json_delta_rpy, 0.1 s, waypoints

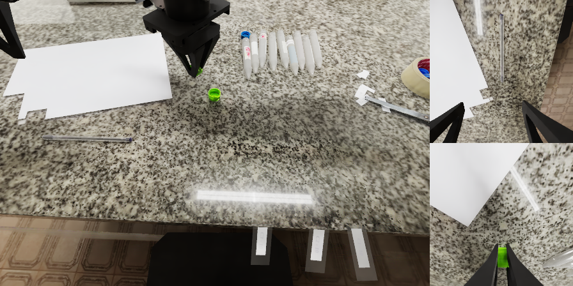R 490 62 42, 0 0 -100, 78 -63 0, 9. L 388 265 119, 1 0 -100, -100 3 -1, 69. Base. Camera 220 27 258, 50 0 -87, 1 -100 1

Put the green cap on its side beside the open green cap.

{"right": {"position": {"x": -1.9, "y": -0.3, "z": -6.1}, "rotation": {"roll": -0.2, "pitch": 0.1, "yaw": -0.2}, "grip": 0.00}, "left": {"position": {"x": -0.2, "y": -0.1, "z": 0.7}, "rotation": {"roll": 0.1, "pitch": 0.2, "yaw": -0.2}, "grip": 0.70}}
